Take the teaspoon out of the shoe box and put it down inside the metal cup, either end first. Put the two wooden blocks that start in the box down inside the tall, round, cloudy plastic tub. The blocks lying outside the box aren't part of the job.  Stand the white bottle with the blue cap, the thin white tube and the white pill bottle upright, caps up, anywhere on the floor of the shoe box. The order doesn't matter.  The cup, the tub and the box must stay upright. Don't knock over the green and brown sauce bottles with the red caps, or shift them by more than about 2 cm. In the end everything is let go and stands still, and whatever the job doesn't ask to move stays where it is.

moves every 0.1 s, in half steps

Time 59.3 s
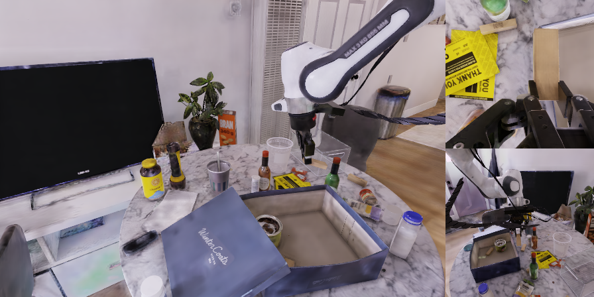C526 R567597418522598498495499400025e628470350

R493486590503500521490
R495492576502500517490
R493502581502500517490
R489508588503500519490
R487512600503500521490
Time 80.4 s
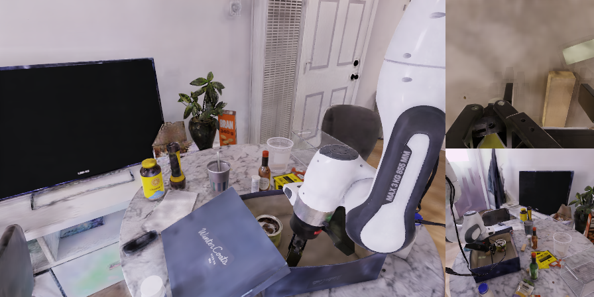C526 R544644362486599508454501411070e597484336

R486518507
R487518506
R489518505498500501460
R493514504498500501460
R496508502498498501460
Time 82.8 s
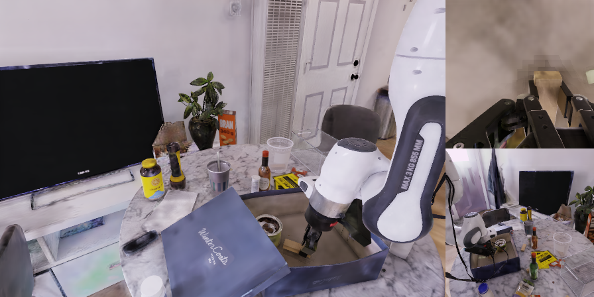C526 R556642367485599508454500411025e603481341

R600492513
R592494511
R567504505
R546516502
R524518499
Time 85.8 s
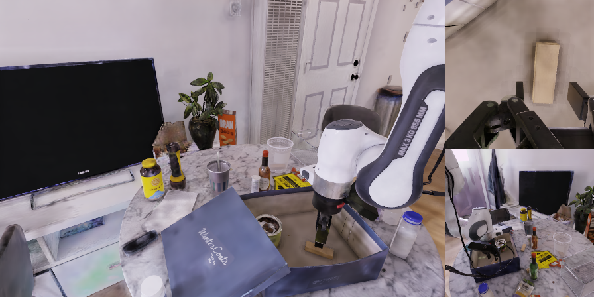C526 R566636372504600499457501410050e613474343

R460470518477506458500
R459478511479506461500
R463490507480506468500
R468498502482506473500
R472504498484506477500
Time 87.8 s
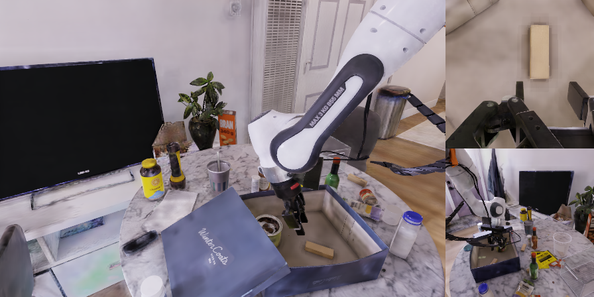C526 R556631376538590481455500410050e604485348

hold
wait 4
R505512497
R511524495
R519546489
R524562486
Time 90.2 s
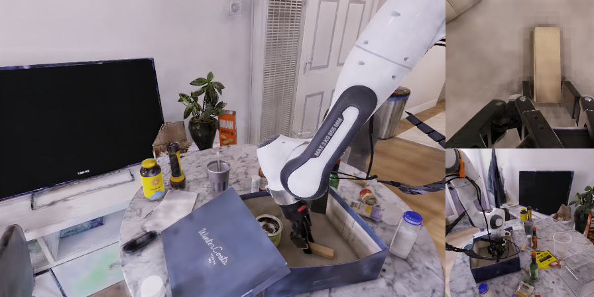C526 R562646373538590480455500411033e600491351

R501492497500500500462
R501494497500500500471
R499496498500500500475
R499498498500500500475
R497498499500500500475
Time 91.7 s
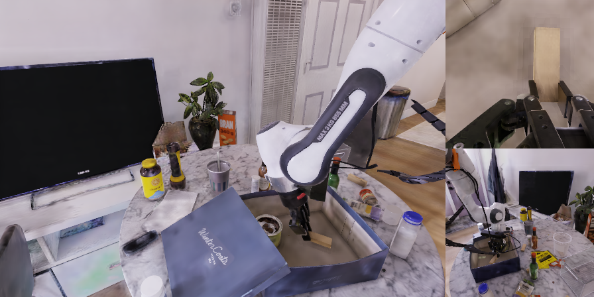C526 R561636377537591483454502411025e604486349

R498410532
R500432522495498498490
R501464511493498499490
R501486502492498497490
R502498499492498497490
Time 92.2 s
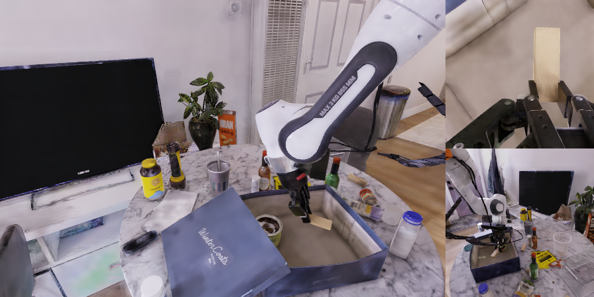C526 R560625381538591484454503411025e608480347

R499500498493498499490
R497500499493498499490
R497500499493498499490
R497500499493498499490
R496502500494500501490
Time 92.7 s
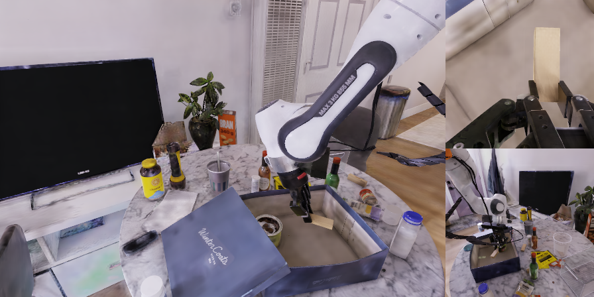C526 R561625381538591482455502411025e608480347

R494504501
R493506499
R495506498
R496506497
hold
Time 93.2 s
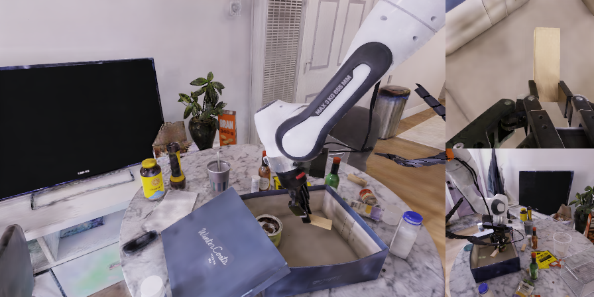C526 R560625381538590480455500411025e608481348

hold
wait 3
R503490510
R503482521502500504490
R505462547504498509490
R508442572506496513490
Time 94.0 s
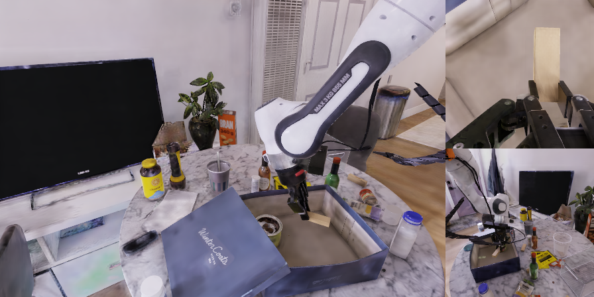C526 R560624384536591481455499411025e609481349

R512424597509494518490
R515414613512494521490
R516422610512492521490
R513436600511492519490
R510450589511492519490
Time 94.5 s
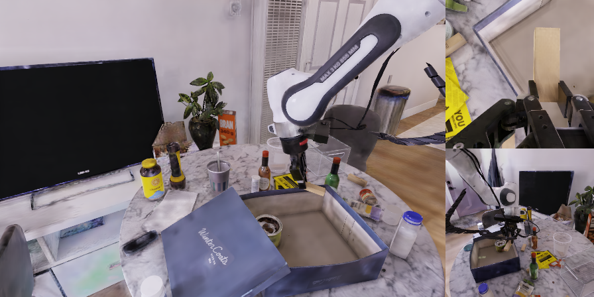C526 R562611404526595486457498410025e616476350

R505460584511494519490
R505464587510494520490
R503466588509494518490
R504468591509494518490
R504470594511494517490
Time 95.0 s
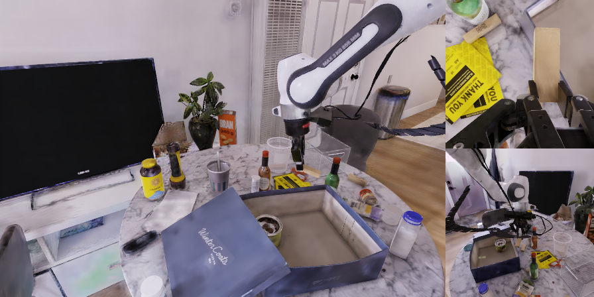C526 R564604421517598490460498408025e621475352

R502474595511494519490
R501480598510494520490
R500488600509494518490
R499494603509494518490
R496498606511494517490
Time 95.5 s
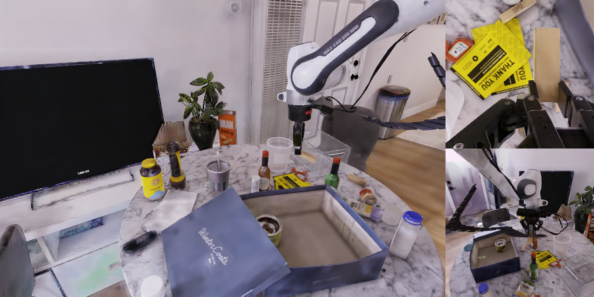C526 R566599438507600494462497407025e624476356

R495502607511494517490
R494502605511494517490
R494502605509494518490
R493502608509494518490
R491500609509494518490
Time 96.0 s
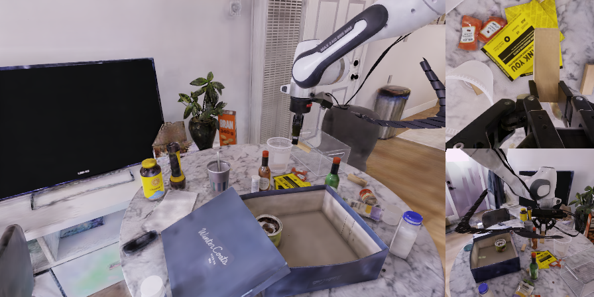C526 R568598456497600498465497406025e626482364

R491500609511494517490
R491502609511494517490
R489502605510494515490
R488504579508494512490
R487504569505494511490
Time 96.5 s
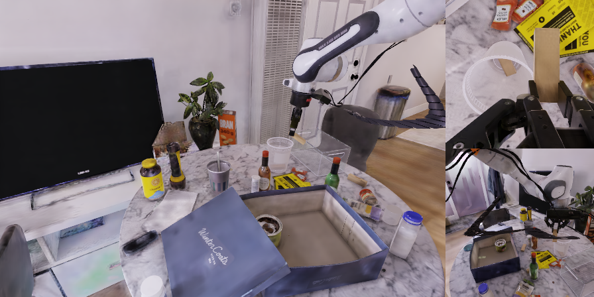C526 R569596473488599502467498406025e628489371

R487504560504496509490
R489502554504496509490
R491502549504496507490
R493502541503496505490
R493502535503496505490
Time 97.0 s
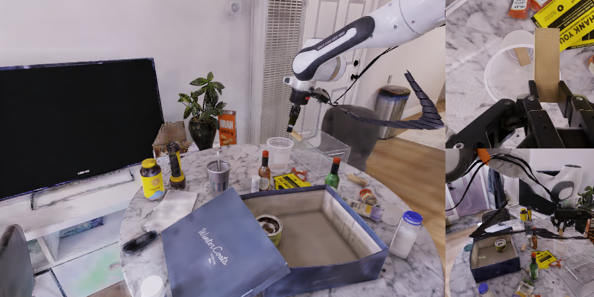C526 R569596481484599504468499405025e629494375

R492504524
R490504520
R492504520502496504490
R493502521
R494502523
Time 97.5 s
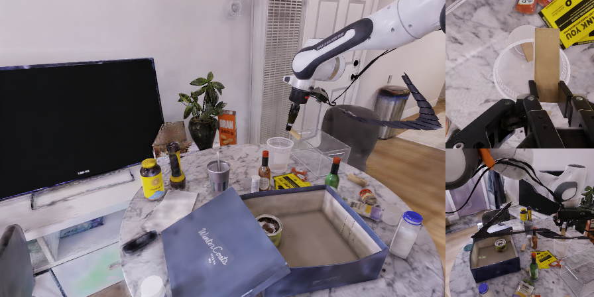C526 R569596485482598505469499405025e629497377

R495504518
R493504512
R493506508
R491504504
R493504504
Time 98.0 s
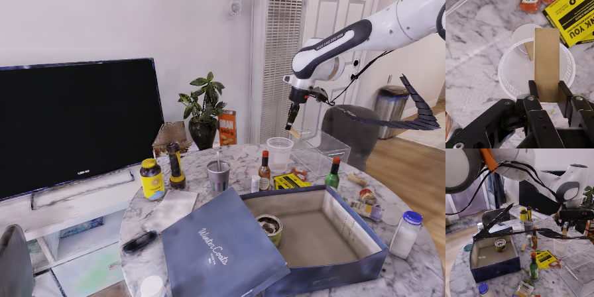C526 R569596486482598505469499405025e629498378

R493504504
R495504503
R496504502
hold
hold
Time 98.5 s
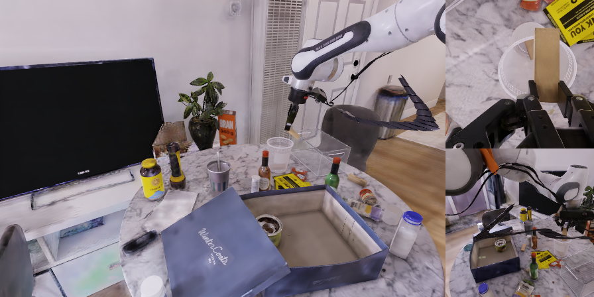C526 R568596487481598505470499405025e629499378

hold
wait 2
R490500503501500506490
R480500505503500510490
R459510516507500519490
R439518525510502526490
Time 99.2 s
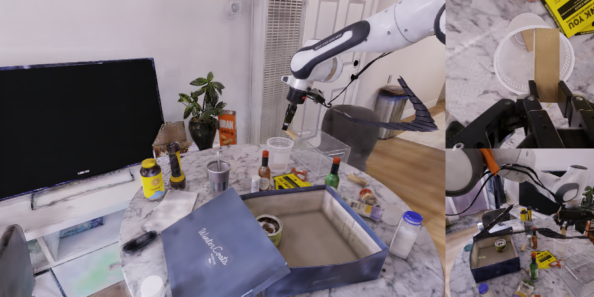C526 R564596487476597505470498404025e628500379

R450548525511502522490
R468572522508502516490
R486588518507502510490
R494592516505502506490
R498562514504502505490
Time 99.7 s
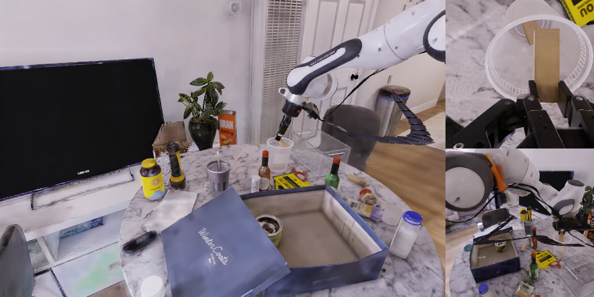C526 R559610488469595507470498405025e628507382

R496554515504502505490
R496544515504502505490
R495534513506502504490
R497536512506502504490
R497534512506500504490
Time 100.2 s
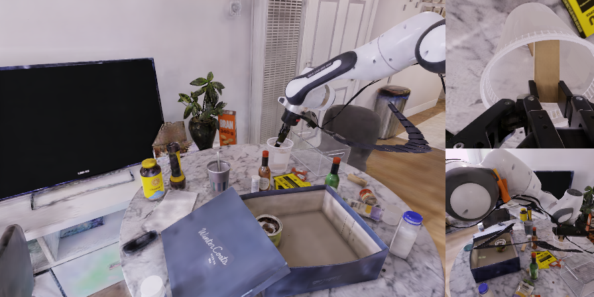C526 R559619488469595507470498405025e627513383

R496528511
R497526512
R497522512
R497520512
R496516511
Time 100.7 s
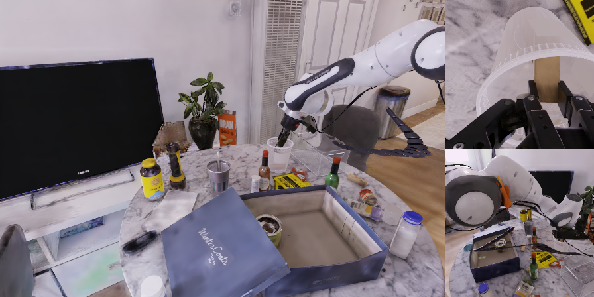C526 R559624488469595507471498404025e627516384

R498516510
R498516510
R498512510
R498508510
R496504511
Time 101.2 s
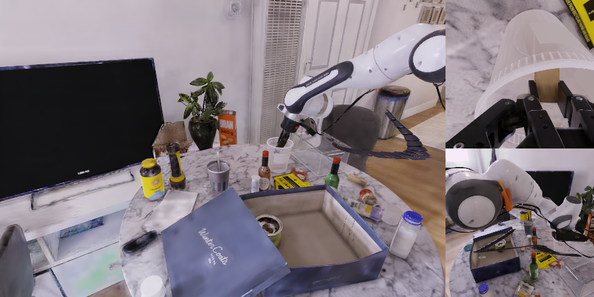C526 R559626488468595508470498404025e627518385

R498502510
R499500507
R500500504501502502514
R501500502500502500507
R503500501500500500507
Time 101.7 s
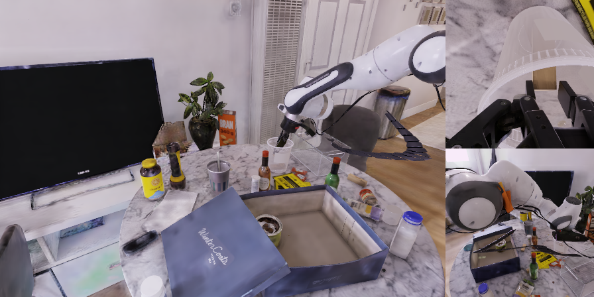C526 R559626489467594510470499405032e627518385

hold
R503504496
R501502497
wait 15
R505490497
R507478496
R515442495
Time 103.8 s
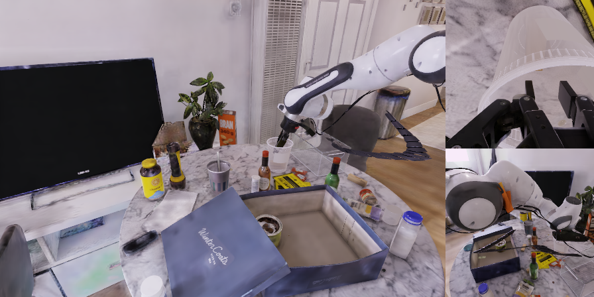C526 R559626490467594510470500405032e627517385

R525408492
R525372479498496496530
R524350464496492493530
R499354434494480483527
R477368411492472475518
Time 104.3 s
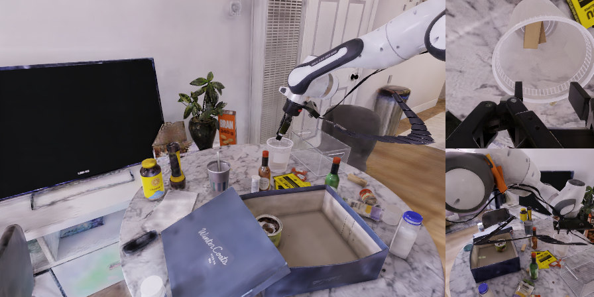C526 R559605488471595508476501403057e628506381

R463398402493470472510
R455424404496470473500
R464446417498476474500
R470458421499478476500
R472464425501478475500
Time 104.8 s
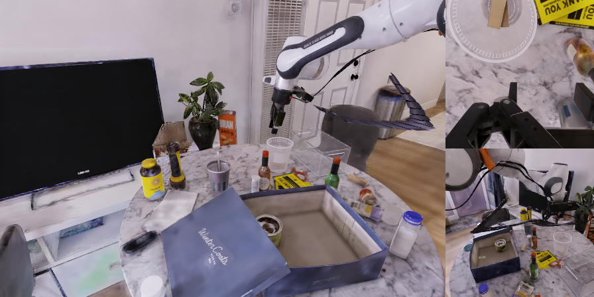C526 R549593472484599501498501400062e622497374

R473464426502480477500
R468468425502480477500
R464472422502480477500
R463476420502480477500
R461486421504478476500
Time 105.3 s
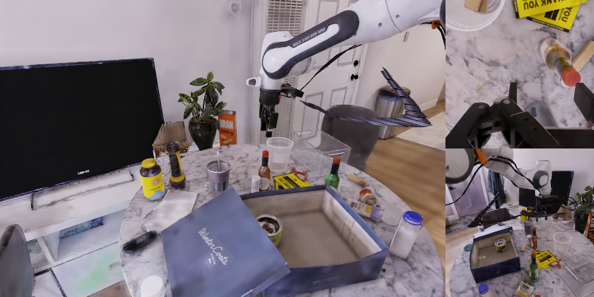C526 R539591458498600500516500401062e616495369

R461494421506476475500
R468498434507480479500
R470512439508478476500
R474526442508474476500
R482524458508480480500
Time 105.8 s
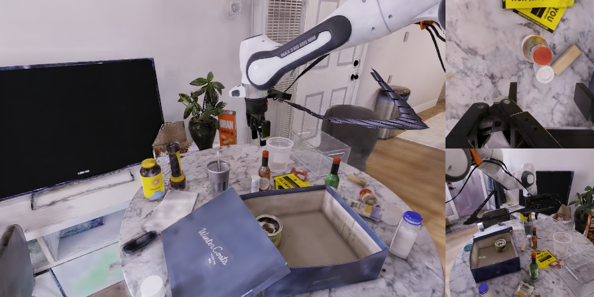C526 R531594445512599505534500406062e609495364

R482542467508478480500
R488554475508478480500
R489552483508478480500
R492552488507480483500
R491544495507482488500
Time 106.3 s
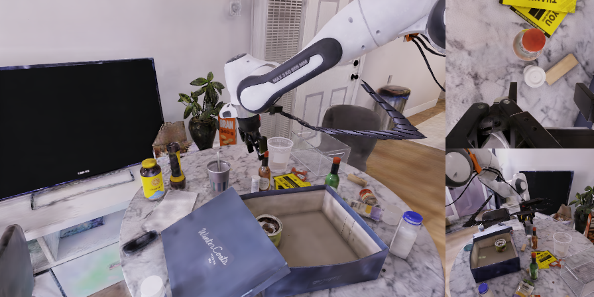C526 R529605438524596511547499412062e603500361

R490536503506486490500
R490528507505488493500
R487522511507490496500
R486514511505492497500
R484512512506492499500
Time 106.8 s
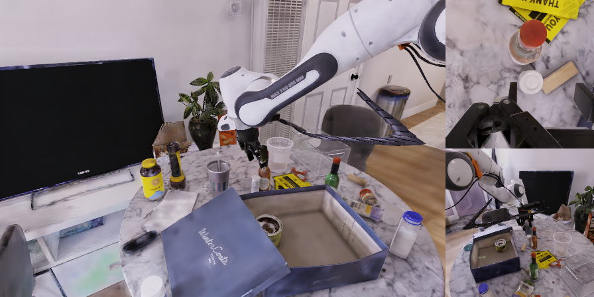C526 R530611437529595515552497415062e600503361

R482512513504492500500
R482514513504492500500
R482514513505494502500
R482510513505496502500
R482504513506496504500
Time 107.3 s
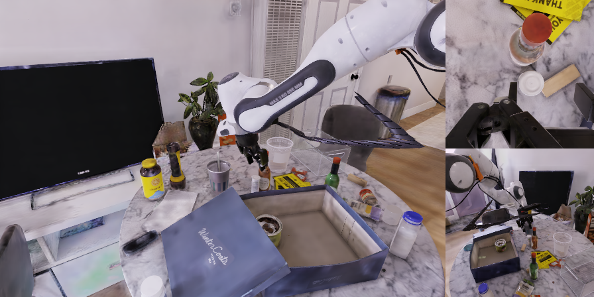C526 R530614437530594516555497417062e599504361

R482498513504498505500
R482496513504498505500
R484496512
R484496512
R486496511
